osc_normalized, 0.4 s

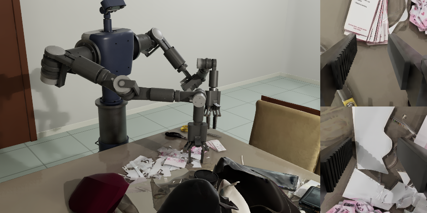R 599 -89 15, -2 -1 -100, -82 -57 2, 51. L 548 171 88, 14 -28 -95, -44 -88 20, 35. Camera 1329 -1481 863, -52 78 -34, 83 56 0

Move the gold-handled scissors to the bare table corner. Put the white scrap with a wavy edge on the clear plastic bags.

[0.010, 0.000, -0.022, -0.002, 0.001, 0.009, -0.44, 0.000, 0.000, 0.000, 0.000, 0.000, 0.000, 0.08]
